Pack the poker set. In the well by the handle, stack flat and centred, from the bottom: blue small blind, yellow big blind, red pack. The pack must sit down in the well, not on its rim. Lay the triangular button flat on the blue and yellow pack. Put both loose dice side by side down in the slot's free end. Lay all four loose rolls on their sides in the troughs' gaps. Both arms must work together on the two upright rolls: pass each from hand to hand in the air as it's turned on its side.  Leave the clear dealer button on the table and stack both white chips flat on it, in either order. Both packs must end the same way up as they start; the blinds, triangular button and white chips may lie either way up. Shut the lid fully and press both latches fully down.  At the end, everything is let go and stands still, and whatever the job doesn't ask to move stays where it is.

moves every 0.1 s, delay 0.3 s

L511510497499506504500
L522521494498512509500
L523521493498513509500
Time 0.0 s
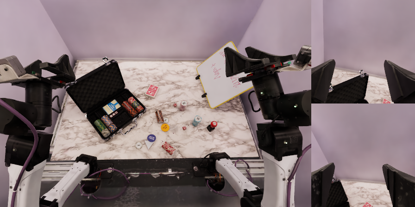C559 R554577341473456585589524540083 L418589339486467593597478506084

L528520489498516512500
L531519487499517513500
L528518490499515512500
L530523489498516514500
L529523489498516515500
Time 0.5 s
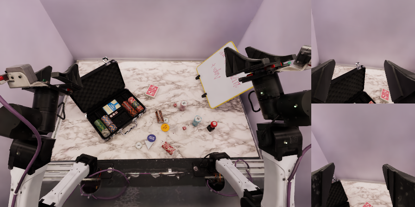C559 R554577341473456585589524540083 L423596338499470595599484496084

L525520490499514513500
L528522489499516514495
L529524489499517514495
L526520489499515512500
L528522488499517513500
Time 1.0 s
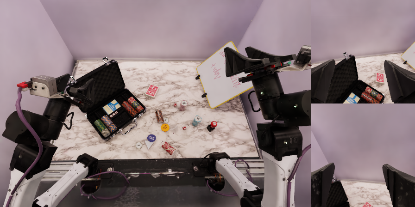C559 R554577341473456585589524540083 L434606335522476595597497477083

L529523487499517513500
L524520489500515512500
L528523488500516512500
L528524488500517513500
L524519489500515511500
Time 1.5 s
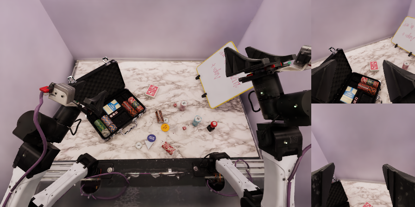C559 R554577341473456585589524540083 L445616332543485589590509458079

L526521488500516512500
L528522488500517512500
L526521489500515511500
L528525490499517512500
L530526490499517513500
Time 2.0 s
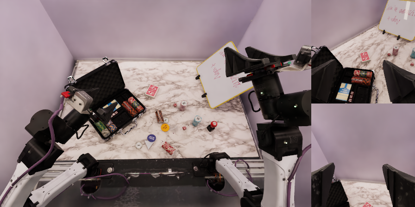C559 R554577341473456586589524540083 L454625329560495580579518442079

L526522492499515511500
L530525490499517512495
L530526489499518513495
L525521490500516510500
L528523488499518511500
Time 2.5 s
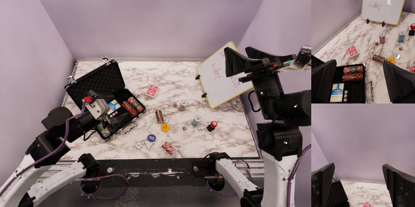C559 R554577341473456586589524540083 L464635326574507567563525427079

L529525488499519512500
L526520488500517509500
L528523487499518510500
L529524486499519510500
L525518488500517508500
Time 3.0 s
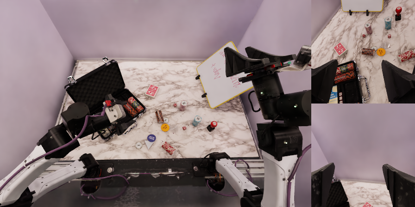C559 R554577341473456586589524540083 L474645323583522551544529415075

L528521488500518510500
L528522487500519510500
L524516487500517508500
L526514486500519507495
L528512486500520507495
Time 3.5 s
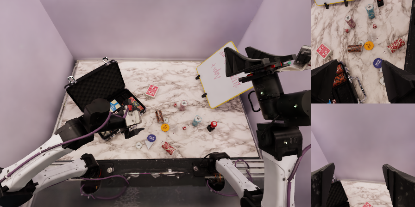C559 R554577341473456586589524540083 L484657321586538533523529407075

L526506487501518505500
L529508487501519506500
L529509486501520506500
L526503488501518504500
L528509487500519505500
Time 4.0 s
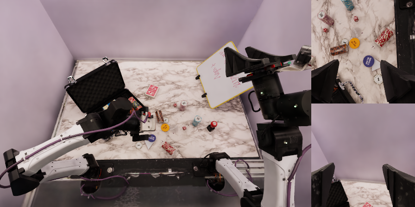C559 R554577341473456586589524540083 L493669317584553514501525403071

L529511486499520506500
L527505488499518504500
L529510487498520505500
L528512485498521506500
L526506486498519504500
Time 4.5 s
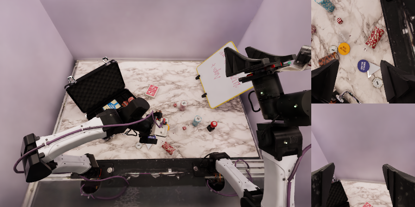C559 R554577341473456586589524540083 L503678314577563497479520404071

L528511484497520506500
L527514484497521507500
L524509486497518505500
L524514485496519506495
L519513484496519507495
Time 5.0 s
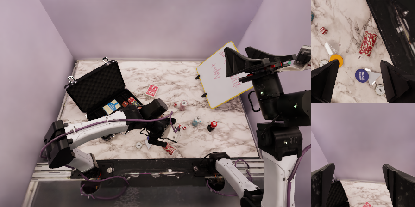C559 R554577341473456586589524540083 L512687311567572480460513409071

L521509485496518506500
L515511486496515504500
L506511487496511502500
L503508489497508500500
L504504491497506498500
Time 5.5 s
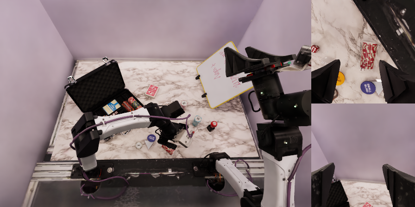C559 R554577341473456586589524540083 L522696309553578467443504418066

L505505491497505498500
L505506491497505498500
L506507491497505498500
L506508491497505498500
L506508492497504498500
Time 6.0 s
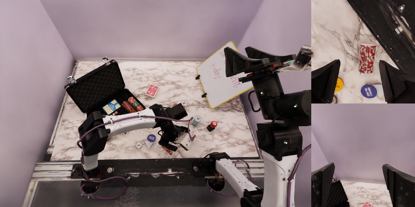C559 R554577341473456586589524540083 L522700308549580464439501421066

L506505492497504497500
L505502492497504497500
L505499492498504497500
L505498492498504497500
L505498492497504497500
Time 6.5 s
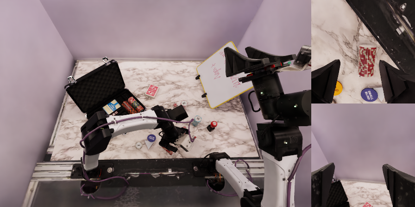C559 R554577341473456586589524540083 L522703308547580463438500422066

L504498493497503497500
L504498494498503497500
L503499496499502498500
L502500497
hold
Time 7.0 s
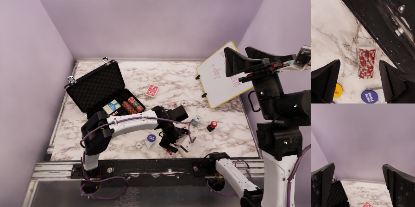C559 R554577341473456586589524540083 L523703307548579461436500423066

hold
hold
hold
hold
hold
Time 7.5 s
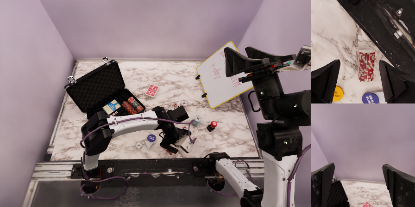C559 R554577341473456586589524540083 L524703305548578460435501424066

L490501502
L483501503500500500500
L478501504
L484492505501501497500
L492487509502500494500
L498487509502500493500
L499492506502500495500
L500495506501499496500
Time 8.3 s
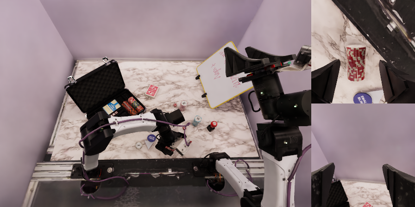C559 R554577341473456586589524540083 L518708304544579457434496425066

L501495506502499496500
L501497506501499496500
L500498506501499496500
L501495507501499496500
L501493507501499496500
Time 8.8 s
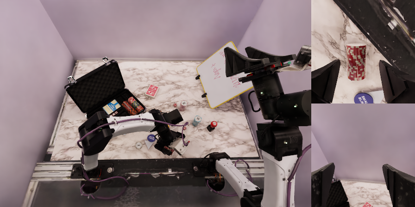C559 R554577341473456586589524540083 L517710304545579457433497426066

L502491507501498496500
L501491507501498497500
L500491506501498497500
L500491506501498498500
L500491506
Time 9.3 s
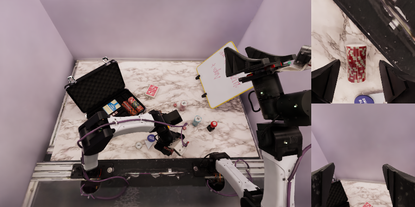C559 R554577341473456586589524540083 L517711304546578457433499426066

L500491504
L501492502
L501494500
L500497499
hold
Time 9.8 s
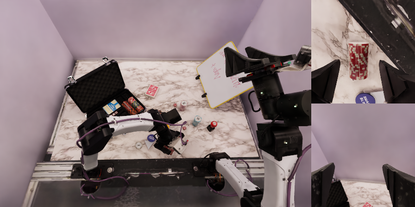C559 R554577341473456586589524540083 L517710306547578458434500425066

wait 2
L500509500
L500517500
L501525500
L500533500
L501531501
L501529501
